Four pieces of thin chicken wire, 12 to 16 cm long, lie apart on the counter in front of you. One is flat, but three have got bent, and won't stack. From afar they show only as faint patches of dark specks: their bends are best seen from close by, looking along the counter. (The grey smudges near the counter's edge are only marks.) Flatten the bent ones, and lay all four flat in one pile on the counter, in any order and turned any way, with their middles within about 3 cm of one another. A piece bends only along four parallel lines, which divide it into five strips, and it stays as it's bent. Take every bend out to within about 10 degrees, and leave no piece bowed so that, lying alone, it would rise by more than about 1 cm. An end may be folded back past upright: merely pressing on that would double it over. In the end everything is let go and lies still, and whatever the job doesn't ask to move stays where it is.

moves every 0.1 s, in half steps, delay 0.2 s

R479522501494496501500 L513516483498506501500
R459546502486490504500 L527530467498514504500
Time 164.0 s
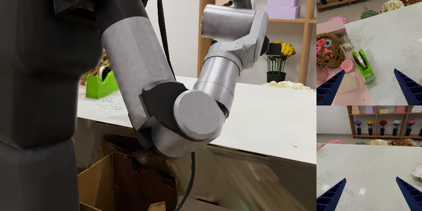C518 R560543501530527592595500469104e510554390 L434544591562558553564501423104e355546527

R454552502483488506500 L536540455496518505500
R459546502482486504500 L537542454494518506500
R466538502483488503500 L535538457494516506500
R472532501483488503500 L532534460496518505500
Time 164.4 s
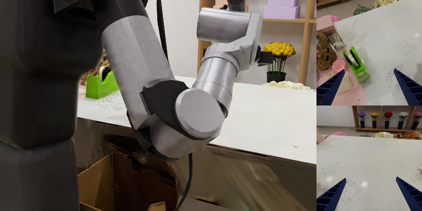C518 R553551502523537590597500475104e511553389 L439550585565561545556501417104e356548526

R477526500483488503500 L531530462498518504500
R482522502485490502500 L525528468496514505500
R488514503489494502500 L517520478498510504500
R488514500488492503500 L515514482498512504500
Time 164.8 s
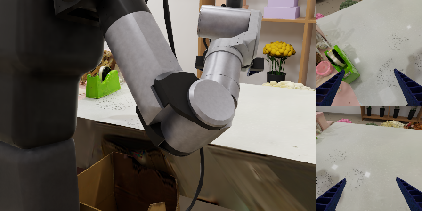C518 R547557502514548587599500484104e515550389 L446557577568565535546501411104e357549525

R488514500487490501500 L513514483498514504500
R491512501488492500500 L512512488498512504500
R491510501489492502500 L510510489498508504500
R496506500491494501500 L506506491498506501500
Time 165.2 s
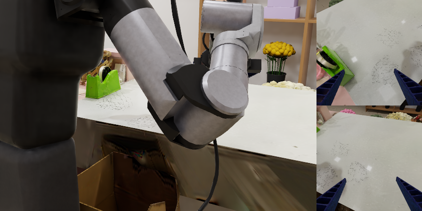C518 R545560502509556583599500489104e520547390 L448561573569567528538500407104e358549526

R497506499490494499500 L505506492499508503500
R493508500490494499500 L506506494498510504500
R493508500488492500500 L507506493498512504500
R493508500489492502500 L506506494498510504500
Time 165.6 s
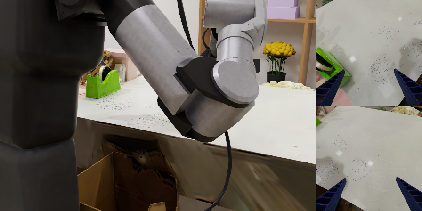C518 R544562502505561579600500494104e524544392 L450562571569569523532500405104e359548527

R496506500491494501500 L505506492498510504500
R497504499493496500500 L502502496499506503500
hold
hold
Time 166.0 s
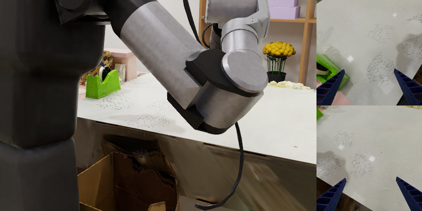C518 R542563502501567575600500499104e528541395 L451563570569571517525500403104e359547529

hold
hold
R482514513499500503483 L515514482500496496483
R466526525497502507483 L530530465499494494483
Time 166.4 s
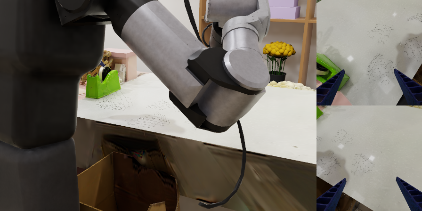C518 R542563502501567574600500499104e529541396 L451563570568571517525500403104e360548529

R452530532497500507473 L538538451497496495473
R452530532498500504481 L541536452499496494481
R455528530499500503491 L537534454499496494490
R454528533499498503482 L536534452497496495482
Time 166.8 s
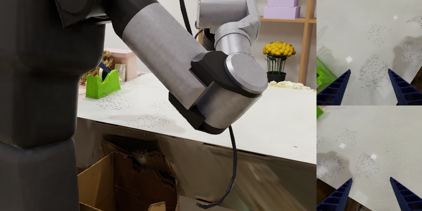C518 R536568507500569573600503497075e528544400 L457569563570569520529498404075e362553524

R451530535499498506482 L539534453499496494482
R450530533499500506490 L539534453499496494490
R453532534499502506481 L538536451497496495481
R450532533499500506482 L540536450499496494482
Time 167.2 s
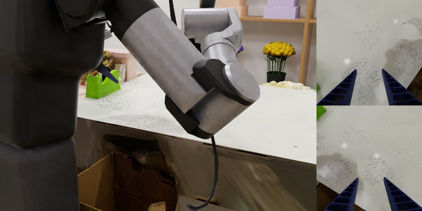C518 R527575513498570572600506497053e526549406 L465576554572566522533496406053e365559516

R453532531498500504491 L540536450499498494491
R454532533496500505482 L540536450497498495482
R453532534497500507482 L537538454497496495482
R458528531499500506491 L534534456500496496490
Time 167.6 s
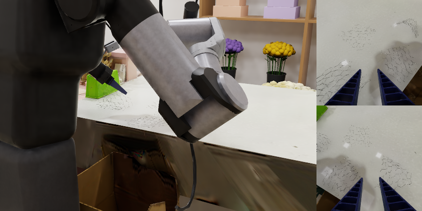C518 R517581520496571571599510496031e523554413 L473584545574563524535494407032e369565506

R470518521 L522522470
R477514516501500502482 L518518475498498497482
R478514518501502502482 L518518480498496497482
R477514516499500503495 L516518476499498498495e499500494
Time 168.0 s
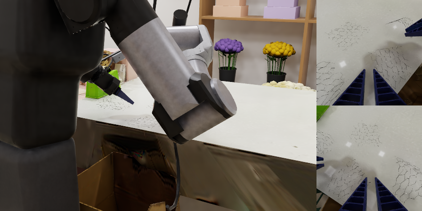C518 R510587525494571570599512496012e519557418 L479589538575561525537493407012e372568499

R482510513 L515512482e496498505
R488506512 L511510487502500499500
R487504510 L511506491
R489504509501502502500 L508508490
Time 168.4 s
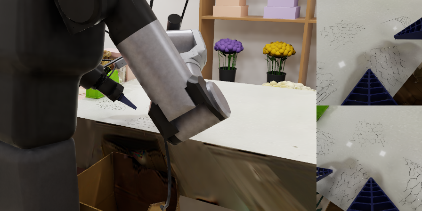C518 R506590527493572569599514496000e517559421 L482593534575561526538492408000e372569496

R491504508 L507506493499498498500e495498508
R493504507 L506506494e493496511
R493504507 L506504494
R493502507 L507504493
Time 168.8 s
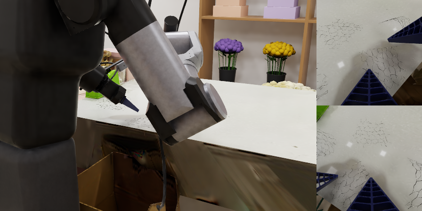C518 R504591529493572569599514495000e516560422 L484594532575560527539491409000e373569496

R494500506 L505502497
R498498504
hold
hold
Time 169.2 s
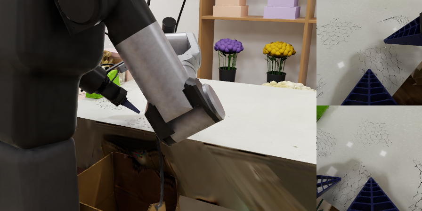C518 R503591529493572569599514495000e515560423 L485595531575560527539492408000e373569496

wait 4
R501510502 L500510500
R502518503 L500520500
R500526500 L499526498
R499526498 L499524498
R509522499 L494522501e485494509
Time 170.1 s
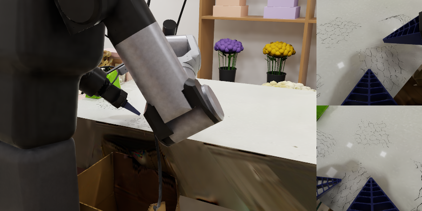C518 R504593530494571570599514495000e514560422 L485597531576560527539491409000e372569496

R518518503 L490520504e481492511
R522520505 L491512501
R523522507 L491508496
R518526503 L488508496
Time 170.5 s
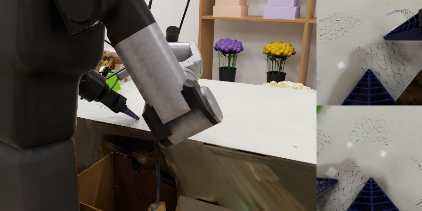C518 R505597531493571570599514495000e514561422 L484601532576559527539491408000e370568496

R515526498 L486508497
R507518493 L489508497
R505512492 L493508497
R504500491 L495498496
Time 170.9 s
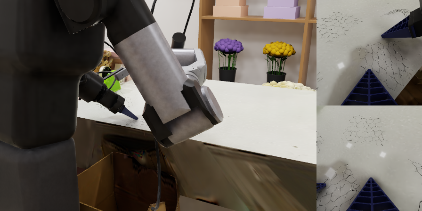C518 R508600533493570571599514495000e514561422 L483601531576559527539491408000e368567496

R504488491 L494488499
R503468493 L497468499
R502452499 L500452500
R502468499 L503466501
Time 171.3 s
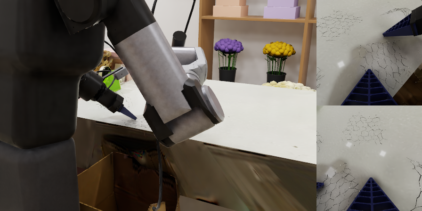C518 R509599532493572569599515495000e515560422 L482599531575560527540491409000e368567496

R502490499 L503488501
R501502497
hold
hold
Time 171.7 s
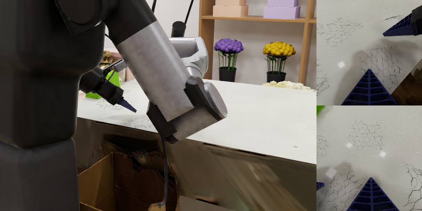C518 R509594532493571570599514495000e516559423 L482594531575560527539491408000e369567498

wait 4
R488496488500490496500 L505500481494504499500
R474494481501480490500 L510500463488508500500
R472494482502476487500 L514502449488510503500
R473494483503476486500 L516500446489510502500
R481492488506478487500 L514500454488510500500
R482494490507478489500 L510500466487508501500
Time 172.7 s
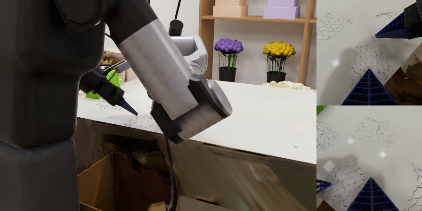C518 R505593528489572569599507509000e518558420 L484595523576562518534485407000e371568499

R490508495503488493500 L505512485494504501500
R496522498 L502522499
R500526500 L500528500
R498524501 L498526501
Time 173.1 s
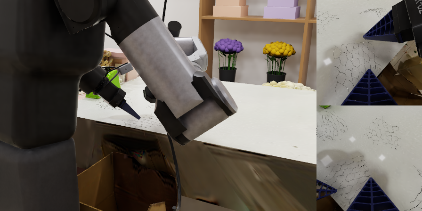C518 R502593527486571569598500520000e520557418 L486596517577564510530479407000e372568499

R509516504 L493524497
R525510506 L488526496
R531516505 L485520495e481494500
R529516506 L483516496e482494502
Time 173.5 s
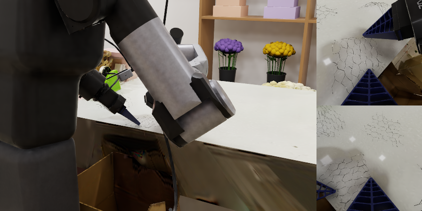C518 R503597527485570569598500521000e519557417 L485600517577563510530479407000e370568498

R520522502 L482518494
R515526498 L482518494
R505518497 L483518496
R503514493 L486518497
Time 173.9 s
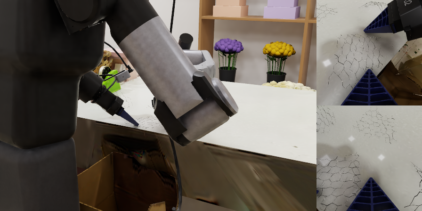C518 R508600528486570570598499521000e520557416 L484601517578562511530479407000e368567498

R502502492 L488504496
R502488492 L488488496
R503468493 L493468500
R501450502 L501450502
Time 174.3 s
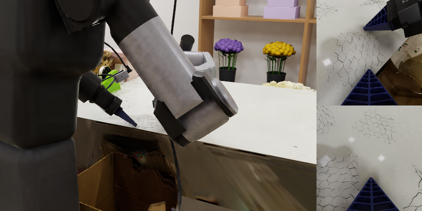C518 R509601528486570570598500520000e520556416 L482601516577563510530479407000e367567498

R500466504 L503466501
R499488503 L503488501
hold
hold
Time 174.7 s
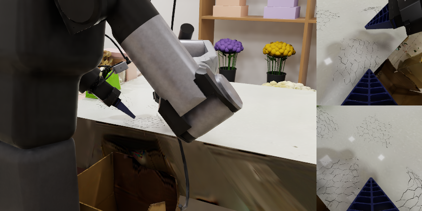C518 R509594527486571569598500520000e522555417 L482594516576564510530479407000e368567499

R485494495499502506500 L496500517510502496500
R473488491496502509500 L489502532520506495500
R461486491496502512500 L481506545522504494500
R456482489496504512500 L478506549521504492500
R472498493499502506500 L484518531511502495500
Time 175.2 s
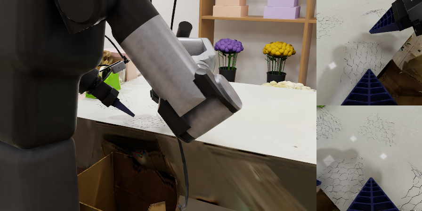C518 R506593526484572568598505519000e521555417 L481594520579560514527487405000e365565500

R491516501 L494528509
R498526501 L497528499
R498524501 L499524498
R508518502 L496522500
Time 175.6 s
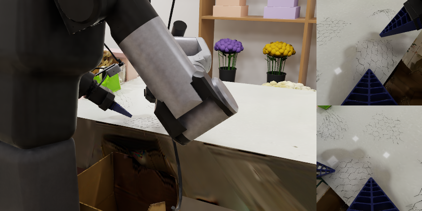C518 R501594524482572567598508517000e520557417 L479597526581556517525493403000e359563501

R518512506 L493520500
R524512504 L492514498
R528514499 L492512495
R519524500 L492514495
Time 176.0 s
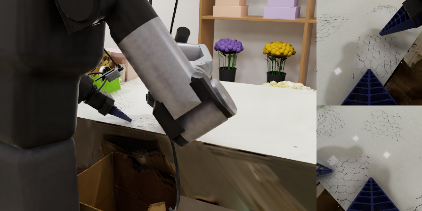C518 R503597525482572567598509518000e519557416 L478600526581556517525493404000e358563500

R510532501 L494516494
R501520502 L495516496
R499512498 L493516497
R499500494 L493504497
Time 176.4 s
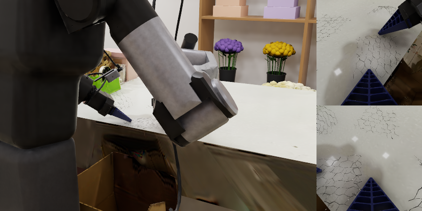C518 R507600526482571568598508518000e519557416 L478600525582555517525493403000e358563499

R499488494 L493492497
R501468497 L494472499
R501450502 L498452501
R502468503 L501466502
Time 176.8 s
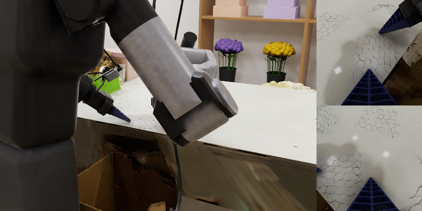C518 R506599525482572567598509517000e520556416 L477599525580557517525493404000e358563500

R499490503 L503490501
L500502500
hold
hold
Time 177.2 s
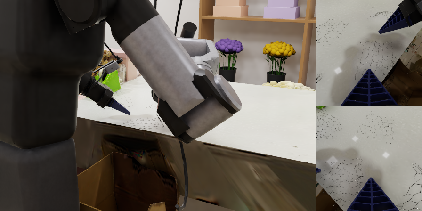C518 R507594525482572567598509517000e521555415 L477594525581557517525493404000e360563499

hold
R492494491512500504500 L513502487500490500500
R485488479525500506500 L525502475500478500500
R482490467528502507500 L535502457497476499500
R478486464528502507500 L541504456497476499500
R488504477515500505500 L526516470497488499500
R498522489 L505528485e497500514
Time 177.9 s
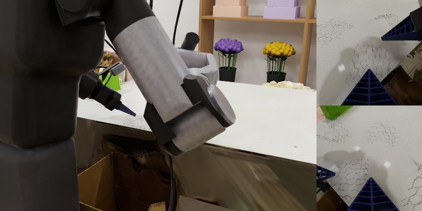C518 R503591521479558579598509519000e516557404 L483594521577556530540494408000e367568488

R502526499 L496528500e485496533
R499526498 L500522500
R507518503 L501516497
R515516505 L496514498
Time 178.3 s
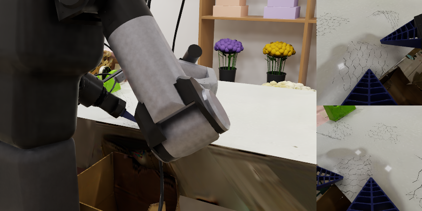C518 R502595519479555581598509520000e513557398 L485599518576557531543493410000e369569485

R525512506 L493508497e489496513
R529512501 L488508496e486496516
R522520501 L490510495
R511528498 L491512496
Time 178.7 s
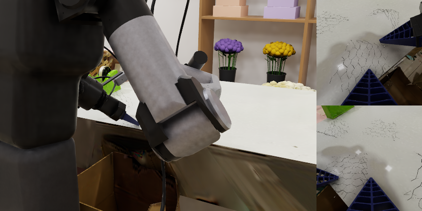C518 R505598519478555581598510520000e513556399 L485600518577556532543492410000e368568486

R502518499 L493512497
R499510498 L494512499
R500500496 L494502499e499500514
R500488496 L494492499e502500518
